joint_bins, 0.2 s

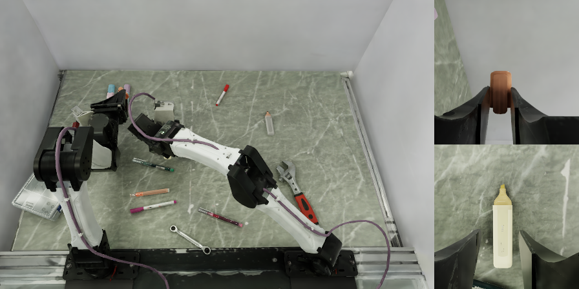R joints 57 151 137 -47 35 46, 386 150 38, 70 2 -71, 3 -100 -1, 45. L joints 0 115 42 72 -5 -90, 506 292 135, 99 10 -1, 1 1 100, 23. Camera -180 15 950, 52 -3 -85, -2 -100 3

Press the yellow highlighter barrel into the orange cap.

128 128 128 128 128 128 129 128 128 128 128 128 128 0
